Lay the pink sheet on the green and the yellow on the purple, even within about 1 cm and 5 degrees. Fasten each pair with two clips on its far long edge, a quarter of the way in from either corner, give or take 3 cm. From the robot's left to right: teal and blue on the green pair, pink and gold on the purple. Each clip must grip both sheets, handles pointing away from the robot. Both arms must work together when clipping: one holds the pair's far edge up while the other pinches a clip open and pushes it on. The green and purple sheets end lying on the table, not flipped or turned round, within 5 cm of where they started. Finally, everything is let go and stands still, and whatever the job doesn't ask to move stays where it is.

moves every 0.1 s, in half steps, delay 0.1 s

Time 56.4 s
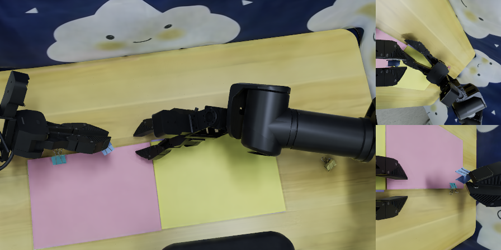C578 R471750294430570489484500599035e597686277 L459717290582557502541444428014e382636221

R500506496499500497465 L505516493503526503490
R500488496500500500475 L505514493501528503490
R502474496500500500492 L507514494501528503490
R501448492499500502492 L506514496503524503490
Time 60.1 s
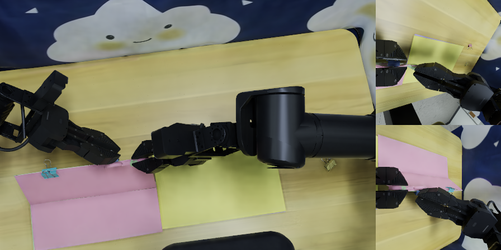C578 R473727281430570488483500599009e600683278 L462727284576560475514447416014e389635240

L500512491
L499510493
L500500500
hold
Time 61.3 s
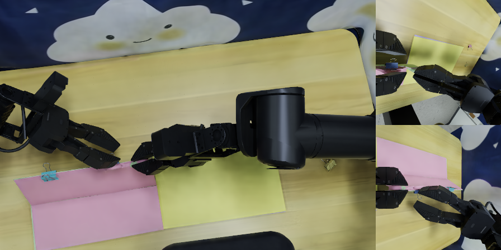C578 R473727280430570488483500599009e600683278 L462728284576560475514448416037e389635240

L497484512
R502504495 L489462519
R501502494 L482446525
R498510504 L471438522
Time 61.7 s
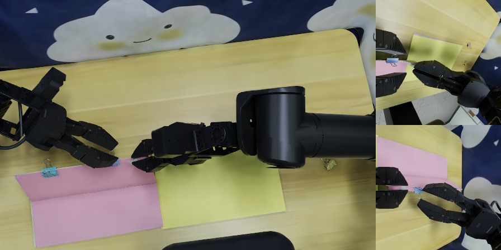C578 R473727281430570489484500599009e600683278 L461723285576560474513447417039e389633239

R497520516 L462438516
R498516514 L474464510
R498528523 L483478508
R495544537 L481480503
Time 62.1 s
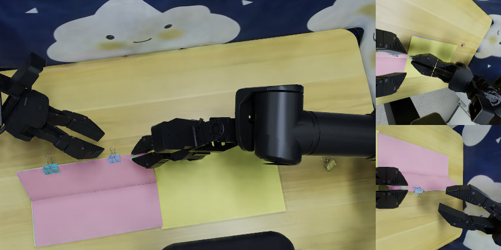C578 R472730285430570488484500599009e600683278 L456713287576560475514447416039e388630235

R496562538 L487484505
R498564530 L494494504
R499564517
R500562509
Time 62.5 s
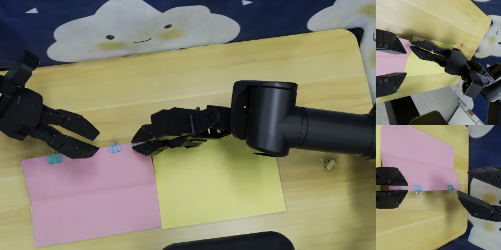C578 R471740293429570489484499599009e599684278 L454711287576560475514447416039e388629234

R500548500
R501534498
R502516496499500497517
R502508495499500497517
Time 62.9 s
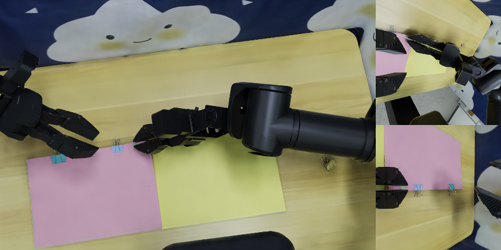C578 R471748294430570489484500599009e597686277 L454711287576560475514447416039e387629234

R500502496498500499514
R498500495498498499506
R507486499
R518474504501498498500
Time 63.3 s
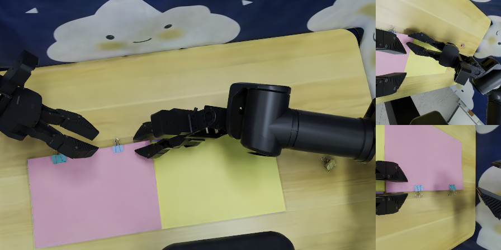C578 R471748293431571488483501599024e597686277 L454711287576560475514448416039e387629234

R540468509503490493500
R559468515503482488500
R548476519505486489500
R551486518506486487500
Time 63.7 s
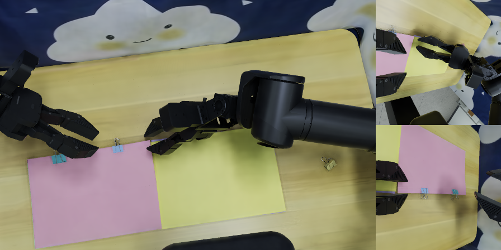C578 R479742295436575483476501597024e601680279 L454711287576560475514448416039e387629234

R563490511505480485500e522468505
R562490519506482485500e523470503
R561490516506482487516
R567490517506478485516
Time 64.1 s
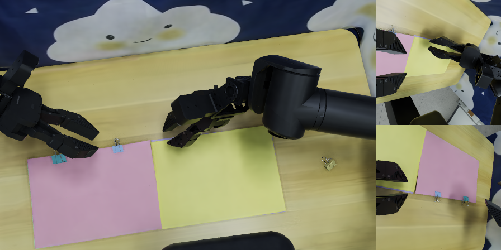C578 R491740298446581478463500593026e605673281 L454711287576560475514448416039e387629234

R562494519508482486512
R561496520508482486507
R570498516507478484500
R564500519508482486500
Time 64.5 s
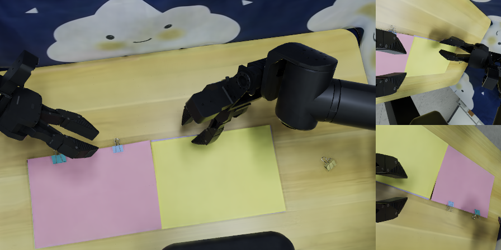C578 R504739300458587475449500586041e609666281 L454711287576560475514448416039e387629234

R564500519509482489500
R571502518510480487500
R564502519508484486500
R563502517508482486500
